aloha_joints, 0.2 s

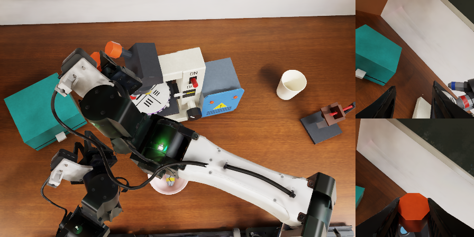R joints 63 106 103 -12 41 -19, 339 179 399, 91 36 -18, 40 -78 47, 32. L joints -32 28 10 2 -56 -51, 244 253 205, 91 39 -16, 40 -68 62, 45. Camera 24 44 888, 37 -3 -93, -4 -100 1
[-0.567, 0.490, 0.183, 0.040, -0.981, -0.896, 0.48, 1.105, 1.852, 1.801, -0.213, 0.716, -0.339, 0.34]

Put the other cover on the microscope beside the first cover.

[-0.567, 0.490, 0.183, 0.040, -0.981, -0.896, 0.48, 1.110, 1.917, 1.670, 0.016, 0.783, -0.632, 0.23]
